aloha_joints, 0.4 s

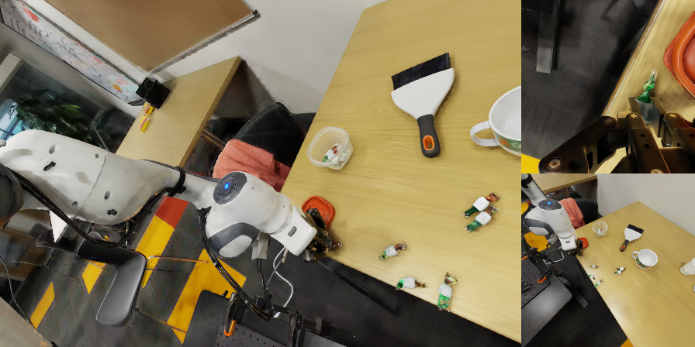R joints 2 30 -8 -146 44 175 30, 390 -102 14, -1 1 -100, 98 18 0, 15. Camera 239 -514 631, 37 72 -59, 26 -69 -67
[0.042, 0.526, -0.148, -2.553, 0.763, 3.055, 0.518, 0.17]

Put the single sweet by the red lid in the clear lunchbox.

[0.220, 0.416, -0.339, -2.579, 0.627, 2.950, 0.587, 0.00]
